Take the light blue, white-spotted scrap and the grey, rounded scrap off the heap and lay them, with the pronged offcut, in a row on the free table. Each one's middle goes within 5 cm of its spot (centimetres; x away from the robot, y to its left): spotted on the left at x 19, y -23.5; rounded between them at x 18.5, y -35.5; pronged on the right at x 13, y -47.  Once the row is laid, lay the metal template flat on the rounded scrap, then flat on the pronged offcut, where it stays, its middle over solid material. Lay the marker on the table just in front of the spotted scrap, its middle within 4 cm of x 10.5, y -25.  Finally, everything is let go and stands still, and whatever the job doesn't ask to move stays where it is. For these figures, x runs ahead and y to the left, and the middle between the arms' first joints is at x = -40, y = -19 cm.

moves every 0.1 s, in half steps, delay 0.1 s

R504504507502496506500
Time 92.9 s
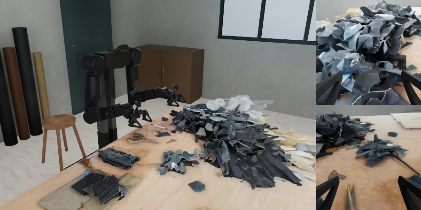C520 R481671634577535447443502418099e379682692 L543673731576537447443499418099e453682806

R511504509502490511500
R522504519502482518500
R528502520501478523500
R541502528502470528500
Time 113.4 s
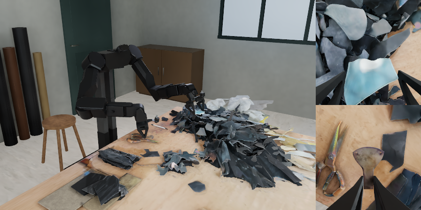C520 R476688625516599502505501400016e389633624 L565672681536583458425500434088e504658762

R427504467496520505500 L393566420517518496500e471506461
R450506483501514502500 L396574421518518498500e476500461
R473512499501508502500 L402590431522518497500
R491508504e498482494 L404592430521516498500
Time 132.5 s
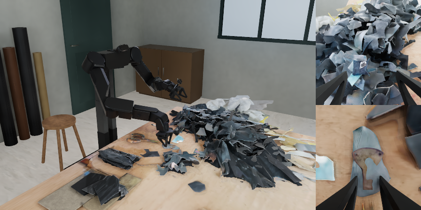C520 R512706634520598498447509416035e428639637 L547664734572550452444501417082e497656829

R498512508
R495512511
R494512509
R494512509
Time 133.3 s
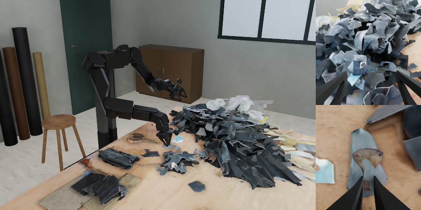C520 R513706633522597496446509416016e428639637 L547664734572550452444501417082e497656829

R493510512501496502485
R493510512499498503485
R494494509
R493476512
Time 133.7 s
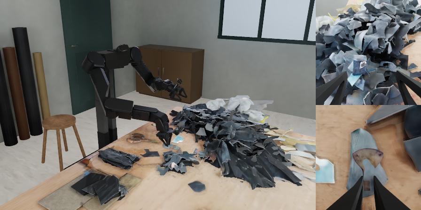C520 R513706633522597496447509416016e428639637 L547664734572550452444501417082e497656829

R497460507
R503444498
R505454482
R506466477495500496490
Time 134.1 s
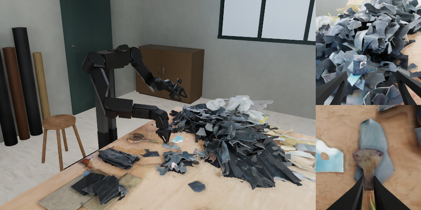C520 R511704638519598499447510415016e428639637 L547664734572550452444501417082e497656829

R510472479495500496490
R508474480495500496490
R508474480495502496490
R508474480495502496490
R508478483
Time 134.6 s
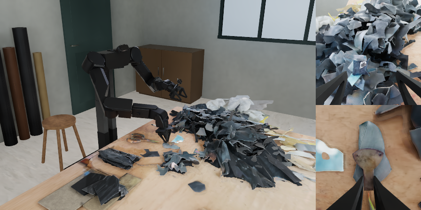C520 R511702637519598498448509415016e427638636 L547664734572550452444501417082e497656829

R503488491
R501496497
hold
hold
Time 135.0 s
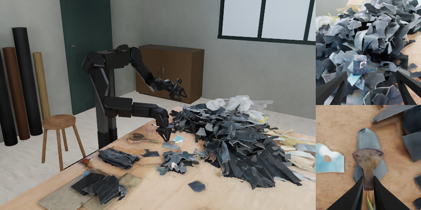C520 R512700635521598497447508415016e427637635 L547664734572550452444501417082e497656829

hold
R491498490500492500490
R479498480498486501490
R459498460497480502490
R450500454498472504490
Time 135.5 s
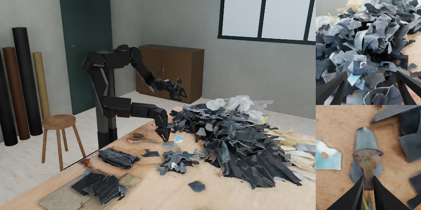C520 R511699634521598498452508413016e425636634 L547664734572550452444501417082e497656829

R436498442496464505490
R428496433494460506490
R422496427494460506490
R422498427496460505490
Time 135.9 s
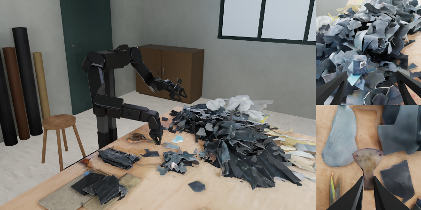C520 R497699622518598500482503402016e413630626 L547664734572550452444501417082e497656829

R434514438496468505490
R444530442497478507490
R465540466499490506490
R483540478498500504490
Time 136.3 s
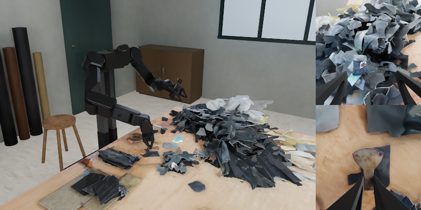C520 R486700613516599502505501400016e406625622 L547664734572550452444501417082e497656829

R493532493
R493532500
R498526504
R500526510
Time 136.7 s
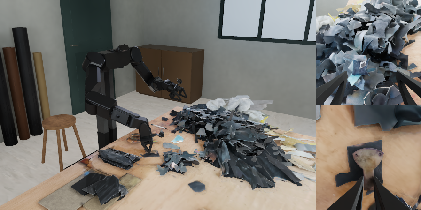C520 R484703608516599500505499400016e406625622 L547664734572550452444501417082e497656829

R499522513
R498522511
R498520511
R495520511
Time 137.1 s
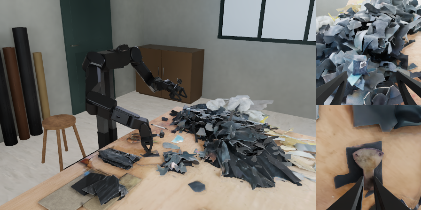C520 R485704608516599500505499400016e407625622 L547664734572550452444501417082e497656829

R496520512502500503522
R496520512502500503522
R498516511504500502519
R498510504
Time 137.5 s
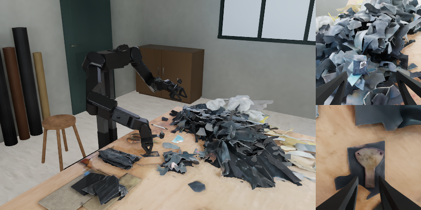C520 R485705609515599500505499400034e407626622 L547664734572550452444501417082e497656829

hold
hold
hold
hold
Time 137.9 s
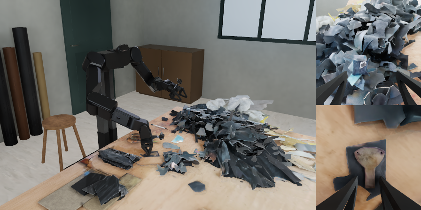C520 R484706609515599501505500400036e407626622 L547664734572550452444501417082e497656829

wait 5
R501480502
R501464504
R507438524498504497500
R512416543497508495500
R519430589497512492500
